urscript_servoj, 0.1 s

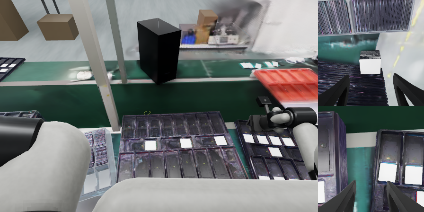R joints 12 37 18 -118 31 69 -8, 491 -373 90, 52 1 -85, 1 -100 -1, 41. L joints 5 113 -38 -113 10 8 -27, 238 511 63, -2 9 -100, -96 -28 0, 57. Torso joints 720. Base. Camera 62 56 656, 69 -1 -73, 1 -100 2
servoj([0.2035, 0.6534, 0.3063, -2.0523, 0.5468, 1.2085, -0.1379]) # right
rq_move(139) # right
servoj([0.0925, 1.9798, -0.6600, -1.9791, 0.1710, 0.1360, -0.4700]) # left
rq_move(92) # left
set_torso([0.720])
set_base([0.000, 0.000, 0.0000])

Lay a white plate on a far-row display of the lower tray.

rq_move(136) # right
servoj([0.1274, 1.9417, -0.6427, -1.8886, 0.1579, 0.0915, -0.4694]) # left
rq_move(89) # left
set_base([0.000, 0.000, 0.0001])
